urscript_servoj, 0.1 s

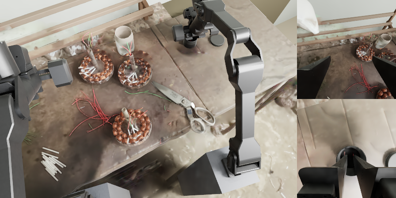R joints -5 136 115 -47 0 0, 546 -293 39, 36 -2 -93, -7 -100 0, 13. L joints 1 70 74 -43 0 1, 357 258 287, 78 1 -63, 0 -100 -1, 86. Camera -15 56 763, 41 -11 -91, -28 -96 0
servoj([-0.0835, 2.3802, 2.0070, -0.8249, -0.0047, -0.0036]) # right
rq_move(217) # right
servoj([0.0217, 1.2266, 1.2924, -0.7499, 0.0032, 0.0242]) # left
rq_move(1) # left

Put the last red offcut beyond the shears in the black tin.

servoj([-0.0841, 2.3113, 1.9813, -0.8683, -0.0050, -0.0045]) # right
